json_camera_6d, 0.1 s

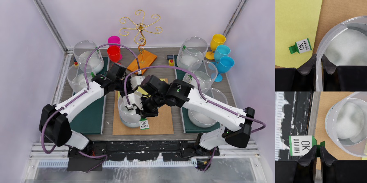R 22 108 753, -60 49 63, -17 -85 50, 8. L -28 5 910, 65 16 74, 21 90 -38, 7. Camera 955, -2 -49 -87
{"right": {"position": [0.022, 0.108, 0.753], "rotation": [-0.780, -0.199, -0.594, -0.168, -0.847, 0.504], "gripper": 0.008}, "left": {"position": [-0.028, 0.005, 0.910], "rotation": [0.725, -0.408, -0.555, 0.215, 0.899, -0.381], "gripper": 0.007}}

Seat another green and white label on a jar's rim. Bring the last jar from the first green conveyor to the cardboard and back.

{"right": {"position": [-0.004, 0.093, 0.767], "rotation": [-0.749, -0.179, -0.638, -0.185, -0.868, 0.460], "gripper": 0.000}, "left": {"position": [-0.019, 0.003, 0.913], "rotation": [0.704, -0.383, -0.597, 0.194, 0.913, -0.358], "gripper": 0.000}}
